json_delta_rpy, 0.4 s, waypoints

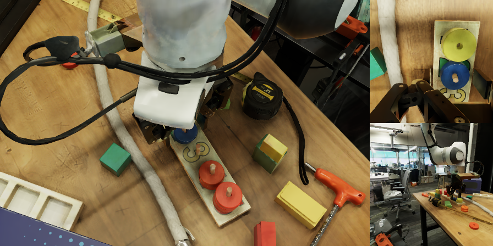R 569 33 24, 0 0 -100, -95 33 0, 56. Camera 777 203 560, -36 -29 -88, -66 75 2

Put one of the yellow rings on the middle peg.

{"arm": {"position": {"x": -8.1, "y": -14.2, "z": 29.0}, "rotation": {"roll": 0.0, "pitch": 0.3, "yaw": 0.1}, "grip": 0.68}}
